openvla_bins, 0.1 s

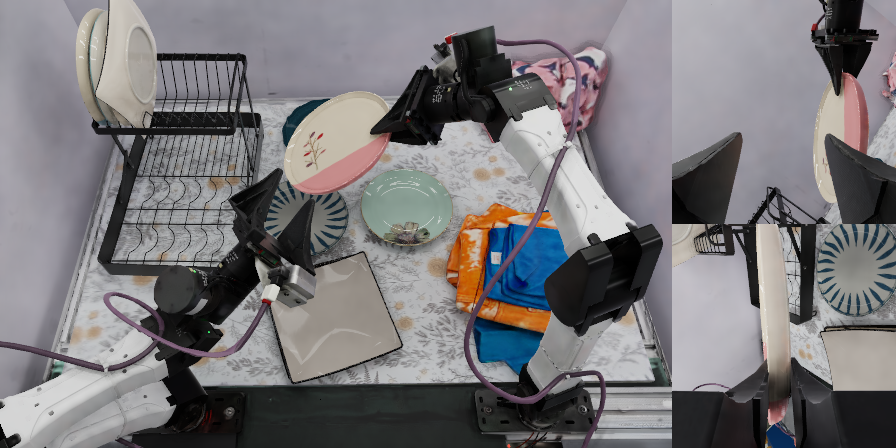R 74 -154 838, -71 -5 71, 61 45 65, 13. L -58 -42 709, 68 -73 -5, 61 52 60, 67. Camera 964, -2 -52 -86

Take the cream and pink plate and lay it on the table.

128 128 128 128 128 128 0 129 130 134 123 124 130 185
